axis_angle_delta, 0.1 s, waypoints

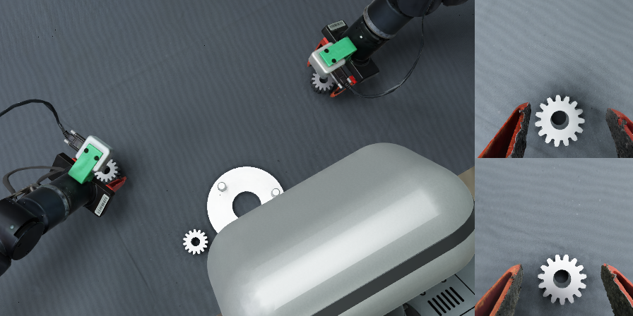R 347 -225 46, -4 58 -82, 100 5 -1, 60. L 398 183 45, 22 -54 -82, -92 -38 1, 59. Camera 169 62 1031, 13 -8 -99, -51 -86 0

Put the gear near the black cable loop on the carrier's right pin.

right position: 0.4 -0.3 -0.1; rotation: 0.63 -0.71 0.32 0.9; gripper: 6.0
left position: 0.2 0.3 -0.1; rotation: 0.70 -0.23 0.68 0.6; gripper: 6.0
